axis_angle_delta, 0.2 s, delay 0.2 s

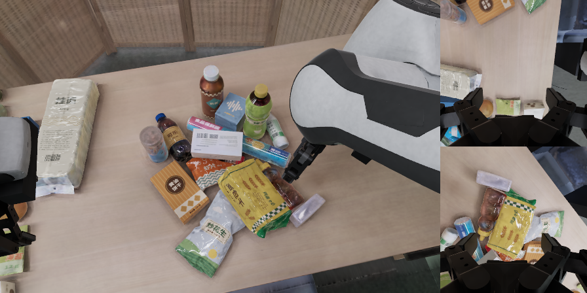R 354 -198 220, -11 24 -96, -65 72 25, 85. L 332 252 324, 1 2 -100, -100 -1 -1, 85. Camera 150 -1 770, 44 -9 -89, -21 -98 0

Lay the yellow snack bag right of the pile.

right position: 1.0 2.1 -5.0; rotation: 0.19 0.26 -0.95 22.3
